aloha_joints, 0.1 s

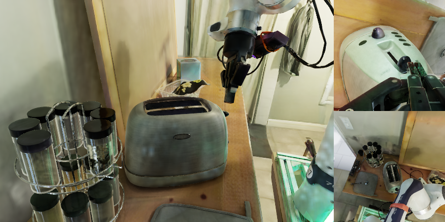R joints -20 -40 -11 -158 21 103 -56, 280 -37 188, 3 52 -86, -39 79 47, 4. Camera 269 532 422, 27 -85 -44, -95 -30 -1
[-0.342, -0.696, -0.189, -2.751, 0.369, 1.806, -0.970, 0.04]

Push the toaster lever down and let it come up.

[-0.342, -0.827, -0.078, -2.823, 0.344, 1.867, -0.884, 0.00]
